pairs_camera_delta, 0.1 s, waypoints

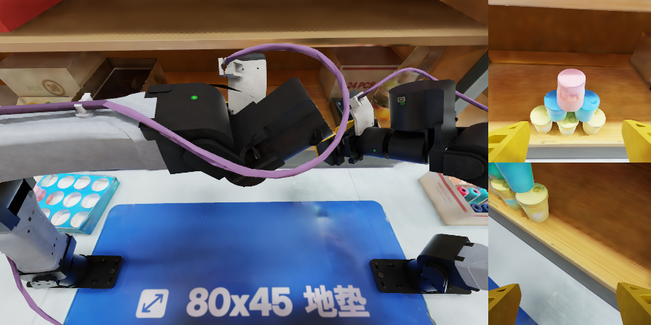R 201 -58 483, -49 -18 85, 80 -49 36, 71. L 9 -107 386, 4 -61 79, 100 -4 -8, 69. Camera 555, -1 -60 -80

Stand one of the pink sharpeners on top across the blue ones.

R: position x=+0 y=+0 z=+0 rotation rx=+0.0 ry=-0.2 rz=-0.3 grip=+1 | L: position x=+2 y=+17 z=+2 rotation rx=+0.2 ry=-3.7 rz=+1.4 grip=+1
